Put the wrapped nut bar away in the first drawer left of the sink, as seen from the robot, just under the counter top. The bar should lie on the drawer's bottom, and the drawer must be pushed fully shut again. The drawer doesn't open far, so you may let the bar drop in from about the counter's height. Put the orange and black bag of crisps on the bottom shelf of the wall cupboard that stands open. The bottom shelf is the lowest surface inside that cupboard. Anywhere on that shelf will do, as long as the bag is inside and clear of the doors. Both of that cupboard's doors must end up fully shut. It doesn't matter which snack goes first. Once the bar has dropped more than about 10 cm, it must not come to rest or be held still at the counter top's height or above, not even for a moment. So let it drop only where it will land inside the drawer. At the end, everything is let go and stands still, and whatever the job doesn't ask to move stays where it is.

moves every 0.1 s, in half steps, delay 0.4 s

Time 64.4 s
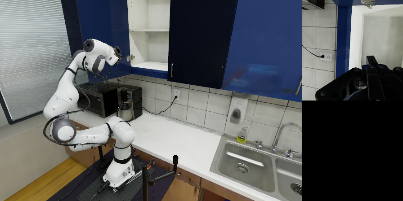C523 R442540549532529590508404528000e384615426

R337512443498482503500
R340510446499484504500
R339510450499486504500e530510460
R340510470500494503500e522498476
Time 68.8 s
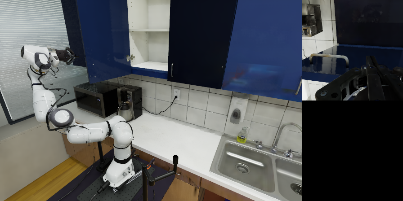C523 R360542569561518578509402515000e373616453

R544498455505510506500
R540502430503500510500
R559508409500494510500e501512381
R581512403499490509500e507516358
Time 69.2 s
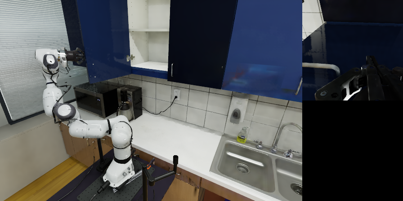C523 R374542581581509558506401509000e371617470

R613516396495490507500
R635520395493488507500
R650522402494488505500
R658524408495488504500e545516350
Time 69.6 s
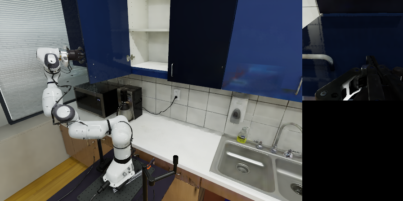C523 R382540575583509555507400505000e371618465

R663526422496488502500e553508359
R662528433493486503500
R662532448492484504500
R661530459493484503500
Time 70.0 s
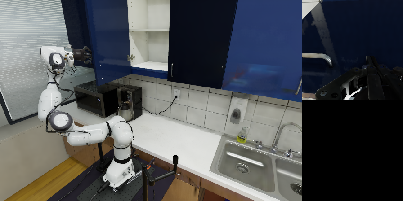C523 R399539561579513560511401508000e373619446

R663528473493486503500e562478416
R662528482493486503500e562470426
R659530500492486501500
R657530518490482503500
